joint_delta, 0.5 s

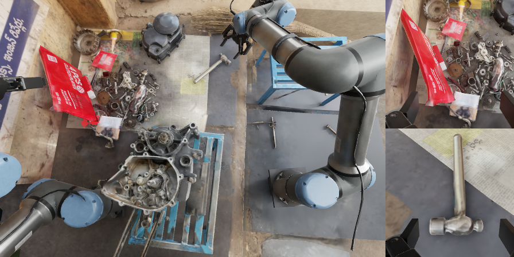R joints -75 -137 -72 -81 130 -120, 649 -194 207, -41 56 -72, 81 59 0, 87. L joints 71 -127 112 -103 -82 -16, 372 451 587, 48 -2 -88, -3 -100 1, 88. Camera 85 -2 1119, 22 1 -98, -8 -100 -2

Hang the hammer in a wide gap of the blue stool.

R495487499500517485501
